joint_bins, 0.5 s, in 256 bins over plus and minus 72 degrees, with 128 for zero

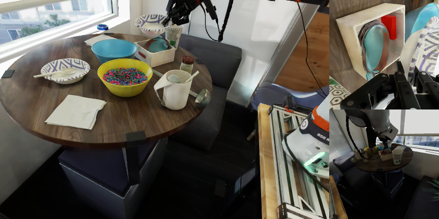R joints 1 12 -31 -116 64 127 -29, 624 -196 148, 55 43 -72, 45 57 69, 16. Camera 352 534 364, 22 -71 -66, -92 -38 10

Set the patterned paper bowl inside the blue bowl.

128 128 129 128 127 129 129 48
